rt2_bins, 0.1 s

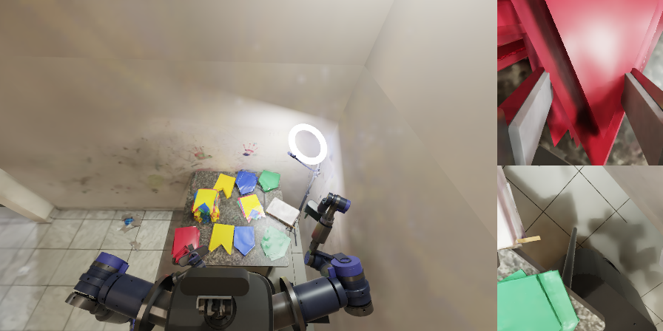R 418 -477 178, 2 0 -100, -71 -70 -1, 90. L 265 250 56, 36 25 -90, 51 -86 -4, 37. Camera -96 -66 1356, 63 -1 -78, 1 -100 2

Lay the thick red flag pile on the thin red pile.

0 128 128 128 128 128 128 1 127 127 126 128 128 128 255
